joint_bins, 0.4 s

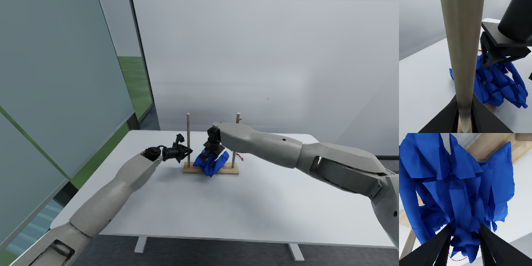R joints -77 -26 89 78 21 -6 75, 696 -18 105, 22 0 -97, 64 75 15, 38. L joints 30 41 -35 -91 38 23 32, 690 115 145, 52 -78 -34, -83 -55 0, 14. Torso joints -415. Base. Camera 153 61 654, 81 0 -58, 0 -100 0

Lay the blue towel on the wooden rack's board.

128 128 128 128 129 128 127 220 128 128 128 128 128 128 128 0 128 128 128 128
